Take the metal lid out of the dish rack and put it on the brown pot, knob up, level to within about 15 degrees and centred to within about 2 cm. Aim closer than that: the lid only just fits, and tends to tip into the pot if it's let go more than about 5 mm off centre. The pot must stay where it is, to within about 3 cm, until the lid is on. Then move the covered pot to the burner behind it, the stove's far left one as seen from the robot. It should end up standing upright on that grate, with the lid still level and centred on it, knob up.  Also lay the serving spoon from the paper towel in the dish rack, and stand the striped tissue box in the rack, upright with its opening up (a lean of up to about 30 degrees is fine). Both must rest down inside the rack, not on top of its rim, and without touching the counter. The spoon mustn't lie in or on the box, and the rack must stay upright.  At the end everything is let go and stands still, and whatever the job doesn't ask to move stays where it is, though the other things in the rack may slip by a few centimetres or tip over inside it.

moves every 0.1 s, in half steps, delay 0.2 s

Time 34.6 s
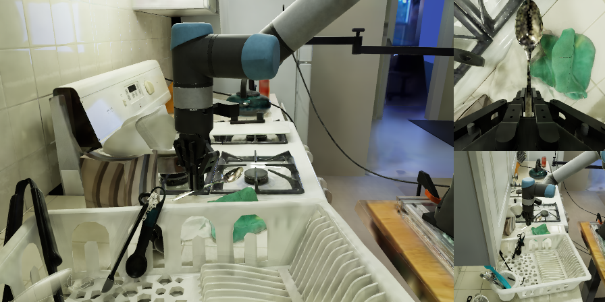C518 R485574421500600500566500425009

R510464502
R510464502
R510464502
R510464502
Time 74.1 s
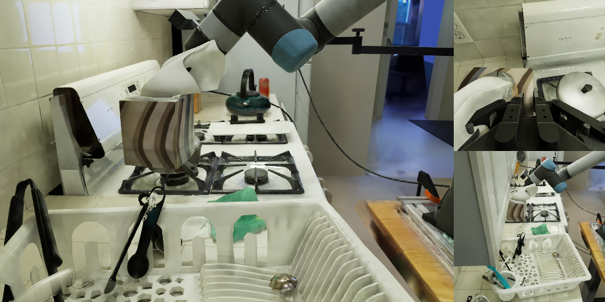C518 R467534439434574514521500598012

R517486501
R518486500500494500490
R521484499498494499490
R525478498500492500490
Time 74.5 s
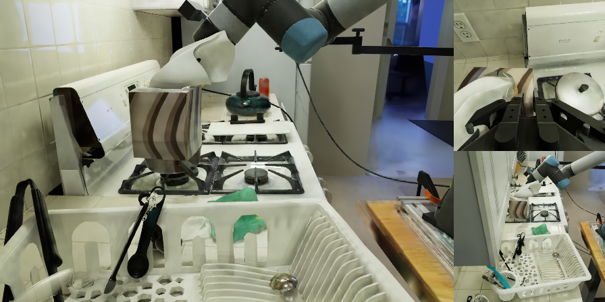C518 R470530439434574512517500598012

R524478500501494498490
R515486500
R515486500500496500490
R518482500500494500490
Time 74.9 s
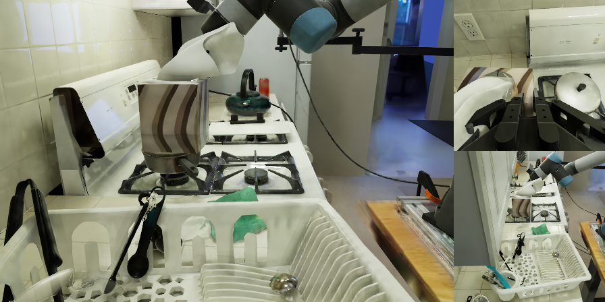C518 R474526439434574509513500599012

R524476500500492500490
R524476500500492500490
R515484500
R516484499500496500490
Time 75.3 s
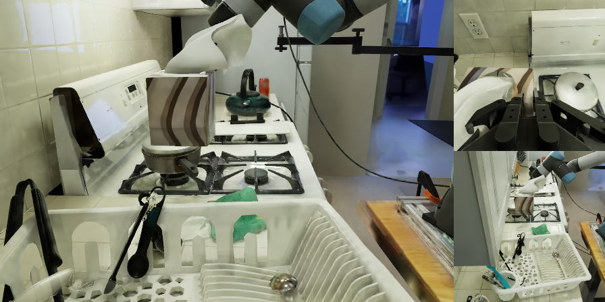C518 R477523438434575507510500599012

R518484500498494499490
R522480499500494500490
R513488500
R506496501
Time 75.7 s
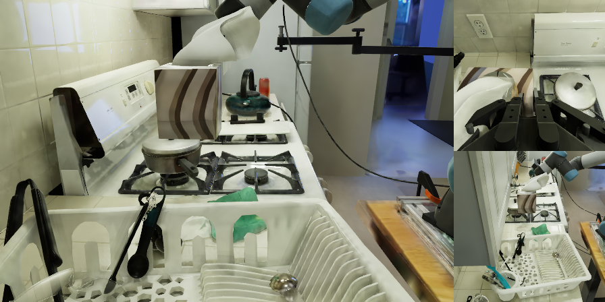C518 R481519438433574504506500600012

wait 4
R498502490
R494506462499498497490
R487510419498496495490
R483514375498492495490
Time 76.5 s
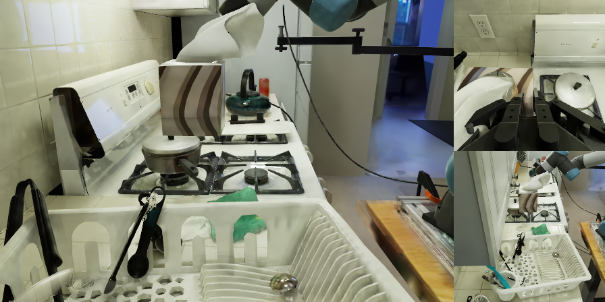C518 R482518437433574504505500600012

R484514340500492496490
R492516313500490496490
R506516293501490494490
R523516281502490496490
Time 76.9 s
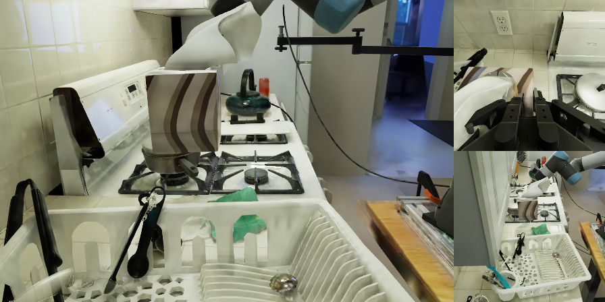C518 R480520414435576500501500600012

R541512279503490499490
R558510282501492503490
R569506296499492502490
R575504314498492504490
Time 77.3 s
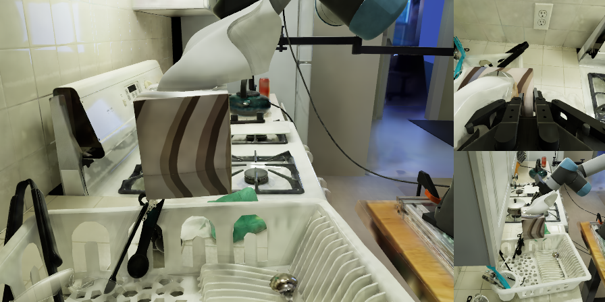C518 R483522380437577498495499600012

R576502341500492504490
R572500368499492506490
R558500404497494505490
R539500441
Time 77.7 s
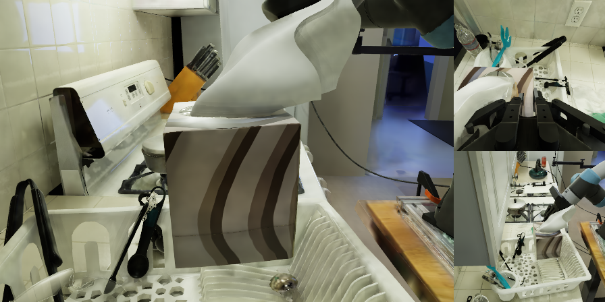C518 R496523346435576494490500600012

R517502473
R504502491
hold
hold
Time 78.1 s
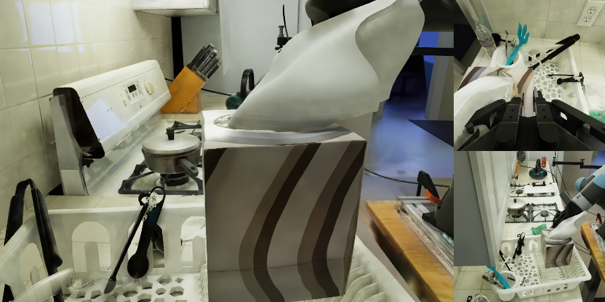C518 R505522333434574491488500599012

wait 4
R496510500
R494522499
R491532500
R494524499
R493524501
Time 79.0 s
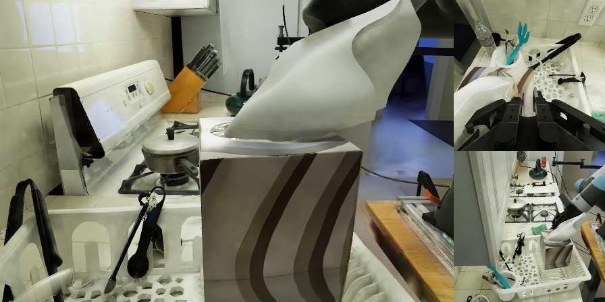C518 R504525333434574491488500599012

R493526501
R491534500
R491534500
R495526502
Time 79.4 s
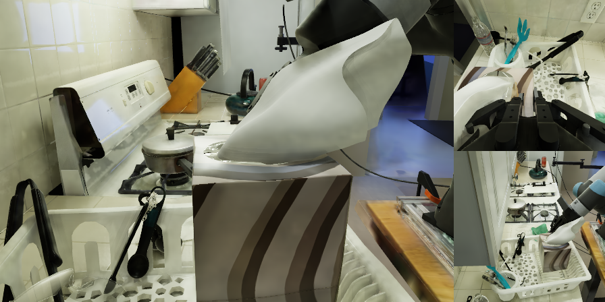C518 R502529332433574491488500599012

R494526504
R492528503
R490536502
R490536502
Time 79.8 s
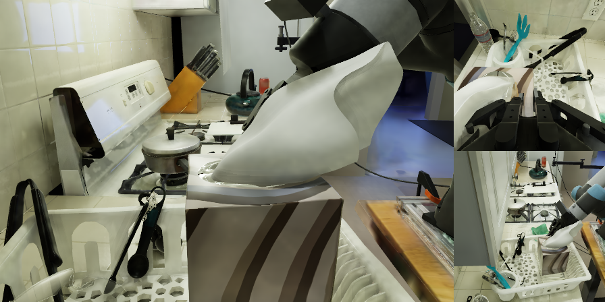C518 R501533332433574491488500599012

R495526502
R496526503
R496528503
R495534502
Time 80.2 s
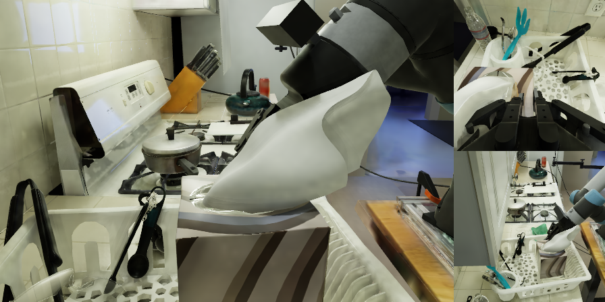C518 R499538332433574491488500599012

R496534503
R498536504
R500528504
R500528504
